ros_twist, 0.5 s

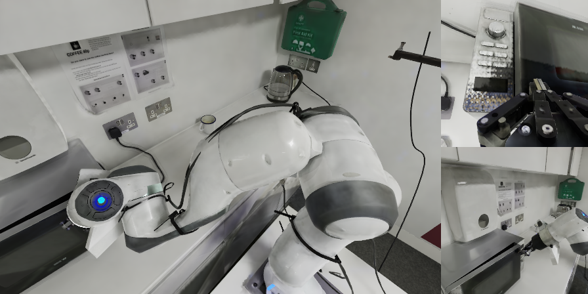R 500 402 228, 68 18 -71, -25 97 1, 0. Camera -16 332 770, 54 -51 -67, -70 -72 -1

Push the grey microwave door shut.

twist: {linear: {x: 0.001, y: 0.000, z: 0.000}, angular: {x: 0.00, y: 0.00, z: 0.00}}
gripper: {position: 0.000}
